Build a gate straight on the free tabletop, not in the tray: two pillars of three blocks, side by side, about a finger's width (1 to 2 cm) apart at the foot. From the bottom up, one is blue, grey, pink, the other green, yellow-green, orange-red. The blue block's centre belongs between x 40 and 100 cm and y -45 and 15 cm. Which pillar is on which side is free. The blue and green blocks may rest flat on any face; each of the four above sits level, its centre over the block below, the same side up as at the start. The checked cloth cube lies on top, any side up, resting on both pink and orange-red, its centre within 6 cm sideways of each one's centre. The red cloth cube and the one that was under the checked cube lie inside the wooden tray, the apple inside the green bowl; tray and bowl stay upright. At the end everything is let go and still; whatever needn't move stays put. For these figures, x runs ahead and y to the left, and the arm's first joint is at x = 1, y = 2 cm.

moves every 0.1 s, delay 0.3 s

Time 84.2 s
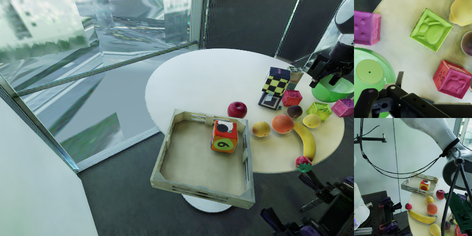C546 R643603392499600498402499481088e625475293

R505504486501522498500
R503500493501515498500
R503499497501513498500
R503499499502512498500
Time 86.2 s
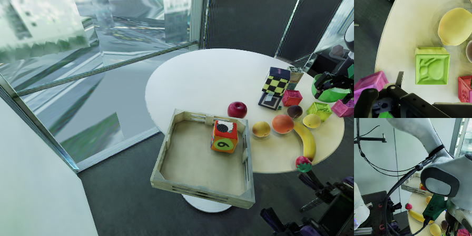C546 R645609379499600500405499530088e625471287

R501503500
R501503500
R501503500
R501502500
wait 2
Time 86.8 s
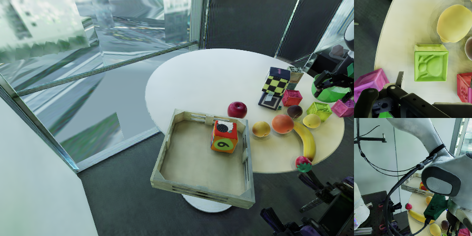C546 R645608380500600501405499531088e625471287

hold
hold
hold
R500507498500498500490
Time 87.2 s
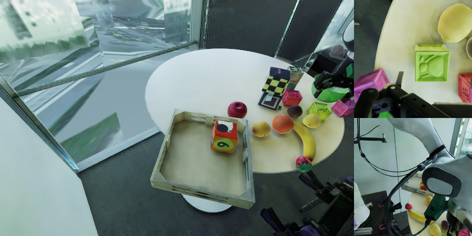C546 R646609380500600500405500531088e624471288

R501514497500497500490
R501522497500497500494
R501527499500497500500
R501524501501497500500
R502522503502497500500
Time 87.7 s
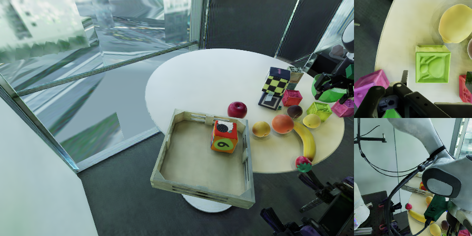C546 R646610379500600499405500531077e624472289

R502519504502497500500
R502516505503497500500
R502514505503497500500
R502511505503497500500
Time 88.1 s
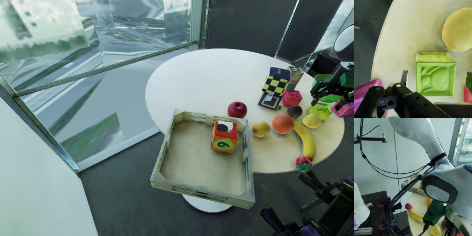C546 R645617378500600498405501530078e622475292

R502510505503497500500
R502510505503498500500
R502509505503498500500
R502509504502497500500
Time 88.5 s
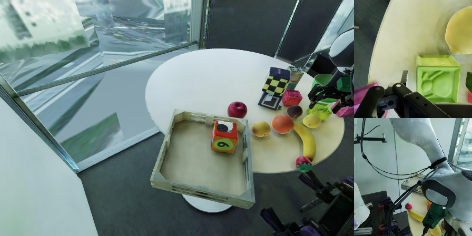C546 R645621378500600498405501530078e622476295

R502506504502497500500
R501504505503497500500
R501502505503497501500
R501501504503498501500
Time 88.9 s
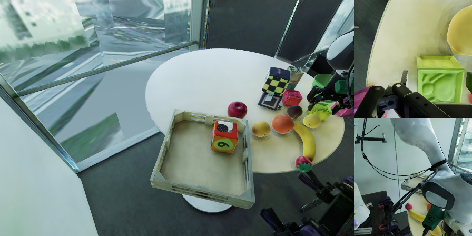C546 R646623378500600498405501530078e621478296

R502501504503498500500
R502501504502498500500
R501501502
hold
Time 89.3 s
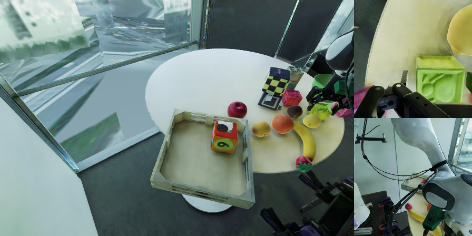C546 R646623378500600498405501530078e621478297

hold
hold
hold
hold
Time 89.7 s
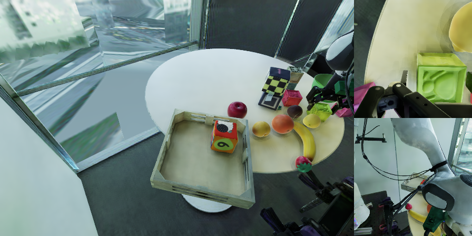C546 R646624379500600499404500528078e622478297

R500500499500500500460
R500500499500500500460
R500500499500500500460
R500500499500500500460
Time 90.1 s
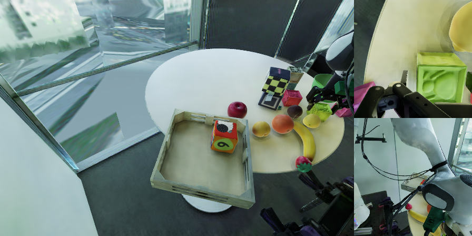C546 R646624379500600500404500528076e622478297

R500500499500500500460
R500501499500500500460
R500501499500500500460
R500501499500500500460
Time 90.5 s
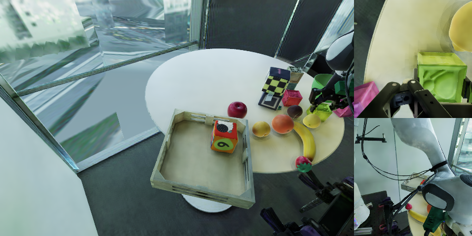C546 R646624379500600500404500528050e622478297

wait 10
R499492499500499500490
R499483500
R497468504500495500490
R495454508500491500490
R491443514500485500490
R487437518499481501490
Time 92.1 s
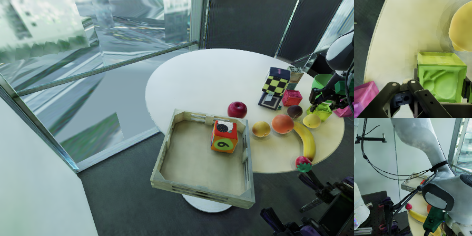C546 R646623380500600500404500528050e622478297

R486439521498478501490
R487444523497476500490
R488451524497475499490
R488456526497474498490
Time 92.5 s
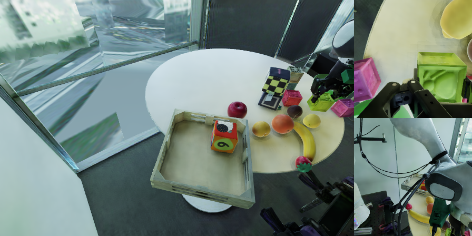C546 R643611384500600502401499514050e624474292

R488461527497473498490
R488464528497473498490
R490467529497473498490
R492471530497473498490
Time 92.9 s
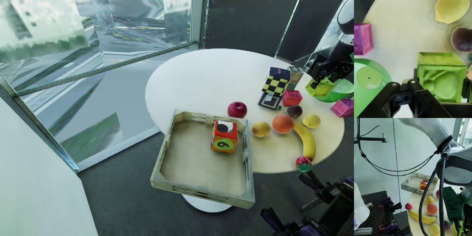C546 R638599392498600502401499488050e625472289

R494475531497473497490
R494477532497474497490
R494480533497474496490
R493481533497473496490
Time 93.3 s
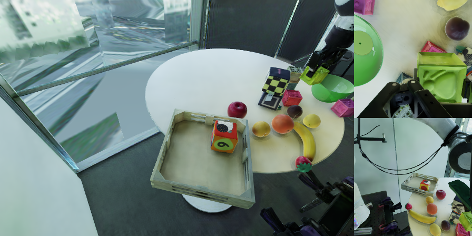C546 R633591399497600503408498461050e624473291

R493484533497473496490
R493485533498473496490
R494488533498474497490
R494490533498474497490
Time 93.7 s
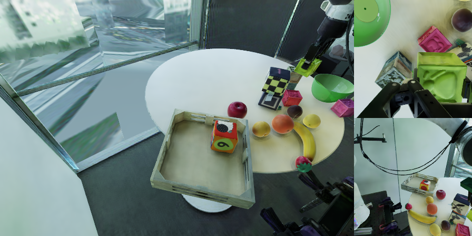C546 R628587408497600502422499438050e623476295

R494494533497473496490
R493498534497473496490
R493505534498474496490
R493512534498474496490
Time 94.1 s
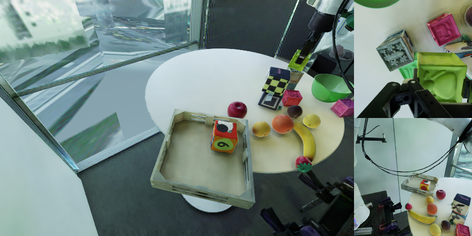C546 R624585416496600502442500419050e623481301

R496519529498478496490
R499521524498483496490
R501519519498487496490
R503509514498492496490
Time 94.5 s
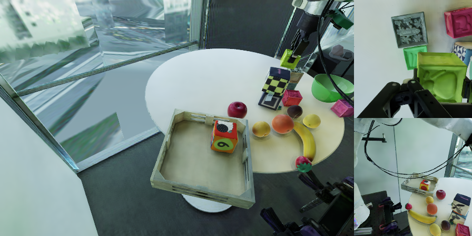C546 R619589425496600502465500406050e622489308

R504504512499495497490
R505501509499497497490
R505501507499498497490
R505501507500498497490
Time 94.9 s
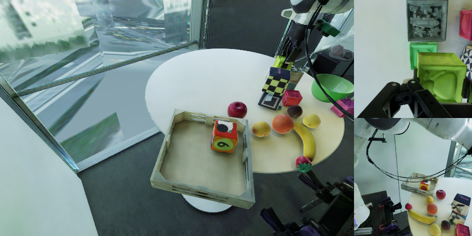C546 R618598428497600500478499403050e622496314

R505501507500498497490
R505500507500499497490
R505500508500499497490
R504500508501499497490
